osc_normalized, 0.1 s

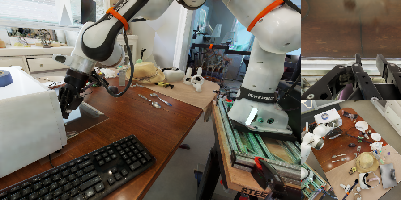R 679 297 61, 18 44 -88, -93 37 0, 31. Camera 248 651 356, 25 -87 -42, -95 -31 8

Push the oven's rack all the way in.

[0.000, -0.004, 0.001, 0.000, 0.000, 0.000, 0.29]
